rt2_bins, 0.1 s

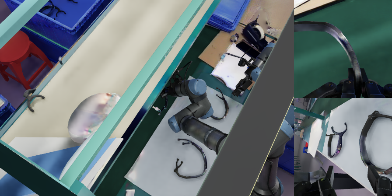R 257 -274 151, 19 89 -42, 22 -45 -86, 54. L 600 -86 143, 60 -2 -80, -28 -94 -18, 12. Camera 294 561 1555, 23 -36 -90, -85 -53 0

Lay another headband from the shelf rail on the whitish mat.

0 128 128 128 128 128 128 97 102 126 119 122 138 134 254
